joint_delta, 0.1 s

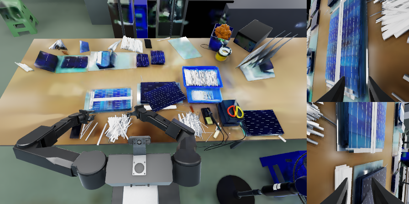R joints -42 12 63 -82 17 26 41, 518 63 76, 72 39 -58, 60 7 80, 33. L joints 63 -71 -98 84 8 -9 19, 457 382 104, 62 -53 -58, -71 -6 -71, 32. Camera -132 -44 1197, 53 -2 -85, -2 -100 1

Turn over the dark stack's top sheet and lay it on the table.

R517562502464523484495501 L506474499529494495491501
